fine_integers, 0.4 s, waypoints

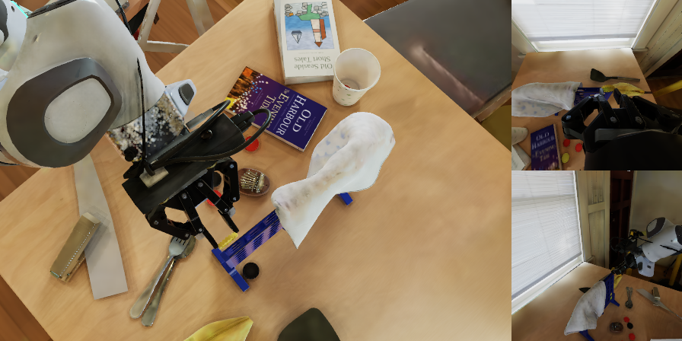R 594 -8 279, 70 -16 -70, -21 -98 1, 30. Camera 687 -45 941, -16 20 -97, 77 64 0
59430,-823,27910,28010,-2834,11705,3024

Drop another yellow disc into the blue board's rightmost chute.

60755,-605,27373,27973,-2713,12011,0
